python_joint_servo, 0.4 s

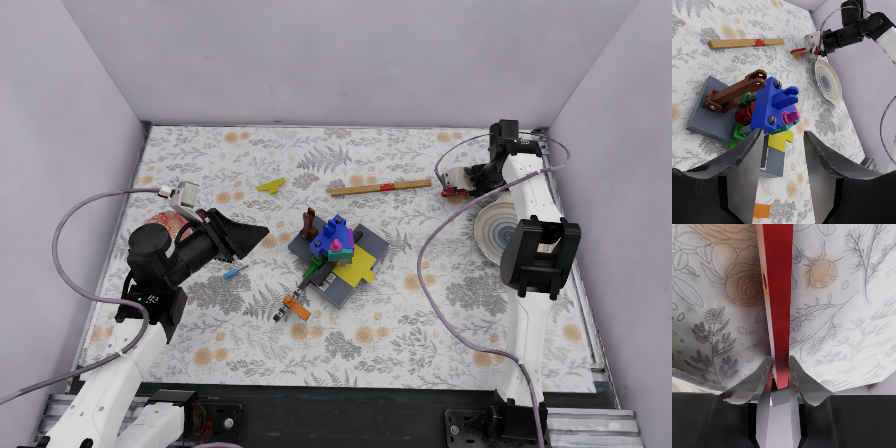R joints -4 151 136 -60 0 -103, 570 -381 19, 26 -2 -97, 96 16 25, 12. L joints -2 64 36 15 37 -39, 328 172 234, 76 -63 -18, -35 -62 71, 34. Camera -5 10 909, 46 2 -89, 2 -100 0
right.servo_j([-0.075, 2.643, 2.381, -1.054, 0.001, -1.796])
right.gripper.move(0.012)
left.servo_j([-0.040, 1.115, 0.635, 0.254, 0.653, -0.673])
left.gripper.move(0.034)

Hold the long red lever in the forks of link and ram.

right.servo_j([-0.075, 2.611, 2.415, -1.052, 0.004, -1.795])
right.gripper.move(0.000)
